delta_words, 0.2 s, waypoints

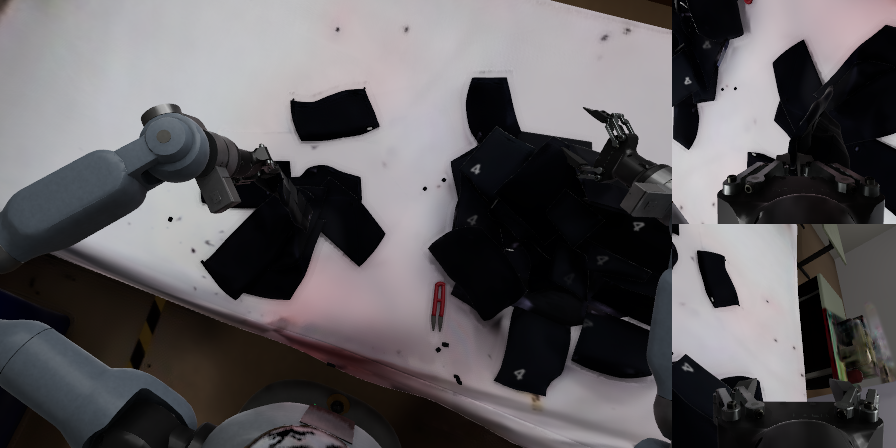R 436 819 475, -33 48 81, 22 -80 56, 79. L -116 900 430, 38 87 30, -84 47 -29, 9. Camera 1228, 0 94 34, 100 0 0

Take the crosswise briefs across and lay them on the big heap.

R left 89 up 57 away 29 tipaway 8 ccw 4 tipleft 9 open 1 L right 0 tipaway 0 close 9
